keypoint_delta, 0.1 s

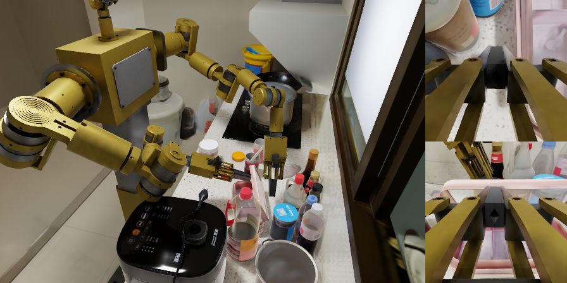R 130 714 803, 95 31 -3, -3 0 -100, 0. L 235 789 796, -2 92 -40, -100 0 5, 0. Camera 873, 0 56 83, 100 0 0

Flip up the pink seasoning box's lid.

R510495500500498500500497500 L511490507501498496501498497
